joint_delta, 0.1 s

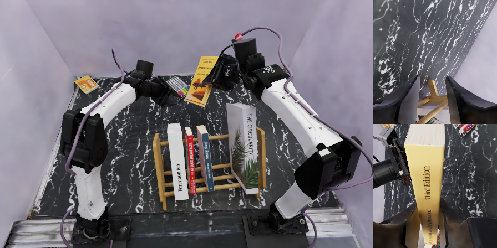R joints 20 94 95 -34 -12 41, 415 -84 291, 69 48 -54, 5 -78 -62, 19. L joints -20 119 99 -30 23 -65, 463 35 150, 43 -57 -70, 41 -56 72, 33. Camera -119 4 830, 56 -1 -83, -4 -100 -2

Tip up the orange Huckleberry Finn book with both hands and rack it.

R575454526394669450486 L511446470468473482506
